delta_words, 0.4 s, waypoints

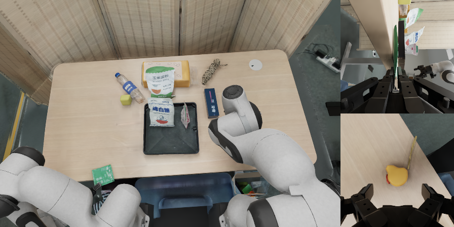R 303 1036 327, 30 94 -15, -45 0 -90, 85. L -365 1188 108, 74 4 67, 3 -100 3, 5. Camera 1194, -1 93 38, 100 1 0

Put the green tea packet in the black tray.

R right 0 tipaway 0 open 1 L right 4 up 40 away 8 tipnear 1 cw 1 close 5
